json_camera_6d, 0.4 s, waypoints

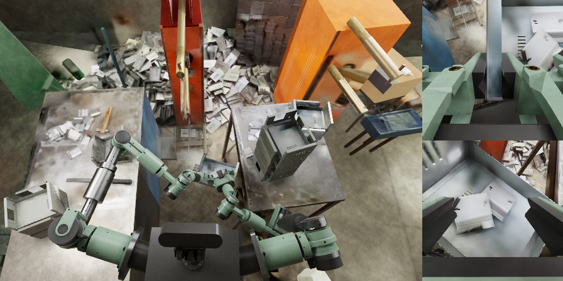R 44 184 1394, -15 -20 97, 93 -37 6, 74. L -71 182 1386, 12 5 99, 96 25 -13, 12. Camera 1385, 1 -49 -87
{"right": {"position": [0.044, 0.184, 1.394], "rotation": [-0.346, -0.906, -0.244, 0.927, -0.371, 0.062], "gripper": 0.074}, "left": {"position": [-0.071, 0.182, 1.386], "rotation": [0.258, -0.966, 0.020, 0.958, 0.254, -0.133], "gripper": 0.012}}

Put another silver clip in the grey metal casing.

{"right": {"position": [0.055, 0.168, 1.385], "rotation": [-0.357, -0.896, -0.265, 0.923, -0.382, 0.049], "gripper": 0.075}, "left": {"position": [-0.071, 0.182, 1.386], "rotation": [0.259, -0.966, 0.020, 0.958, 0.254, -0.133], "gripper": 0.000}}
